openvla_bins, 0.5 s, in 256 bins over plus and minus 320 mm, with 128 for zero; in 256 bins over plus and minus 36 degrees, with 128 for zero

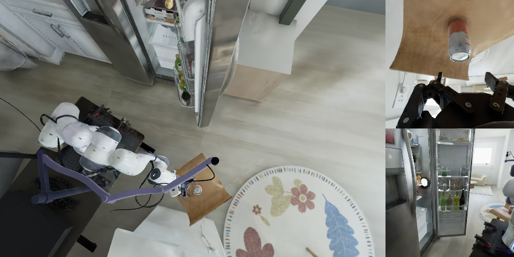R 5 413 1232, 63 47 62, 46 -87 19, 88. Camera 2054, 0 -22 -98

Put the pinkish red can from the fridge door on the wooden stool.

128 128 128 128 128 128 254
